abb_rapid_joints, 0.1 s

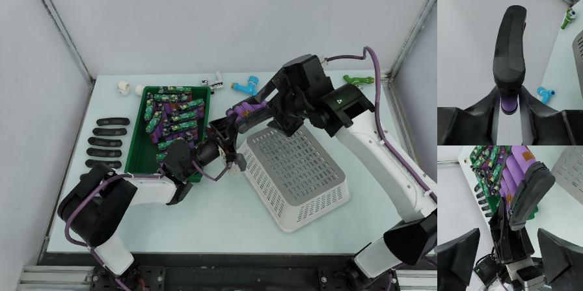R joints 33 88 100 -55 3 72, 329 -61 325, 65 34 -68, -38 -63 -68, 72. L joints -37 97 37 70 19 63, 361 6 244, 55 -82 18, -24 -36 -90, 21. Camera -177 4 963, 54 6 -84, 2 -100 -6
T_ROB_R: MoveAbsJ [32.8,88.3,99.8,-54.9,3.5,72.2], vmax, fine, tool0;
T_ROB_R: g_MoveTo 72.2;
T_ROB_L: MoveAbsJ [-36.7,96.5,37.4,69.8,19.4,62.6], vmax, fine, tool0;
T_ROB_L: g_MoveTo 21.2;

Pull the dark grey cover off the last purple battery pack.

T_ROB_R: MoveAbsJ [31.7,86.5,95.6,-49.3,-2.5,70.8], vmax, fine, tool0;
T_ROB_R: g_MoveTo 71.7;
T_ROB_L: MoveAbsJ [-36.7,96.5,37.4,69.8,19.4,62.5], vmax, fine, tool0;
T_ROB_L: g_MoveTo 0.0;
